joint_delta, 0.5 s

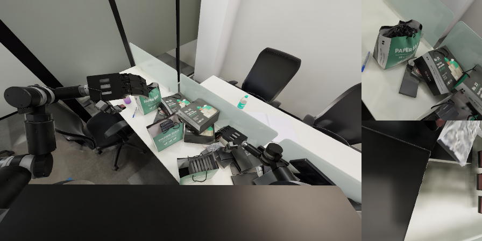R joints 112 -70 -106 -58 -67 -33 83, 537 -325 49, -6 87 -48, 87 -19 -45, 81, tips -30 90 161, -5 173 197, -10 198 173, -9 217 144. L joints 37 60 99 91 74 74 71, 584 284 477, -31 -58 -76, -86 51 -4, 102, tips -30 -94 162, 21 -202 202, 16 -227 177, 15 -245 146. Torso joints 15. Base. Camera 113 1 947, 59 0 -81, 0 -100 0

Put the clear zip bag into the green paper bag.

R503497505516511492481499t501501499i500500500m501501500r501501501 L500500500500500500500499t500500500m500500500 B500500500
